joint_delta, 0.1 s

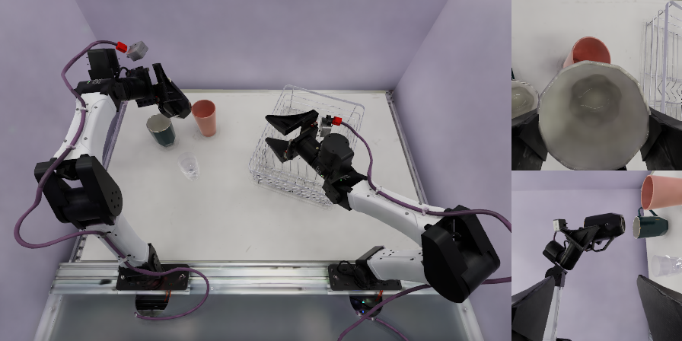R joints 33 76 39 36 -4 90, 334 -33 284, 80 60 -3, -2 -1 -100, 87. L joints 9 103 96 -33 35 -6, 479 274 257, 70 -48 -53, -24 -86 46, 79. Camera -111 12 855, 49 0 -87, 0 -100 0

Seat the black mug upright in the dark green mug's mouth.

R500500500500498500501 L520546574406441667459
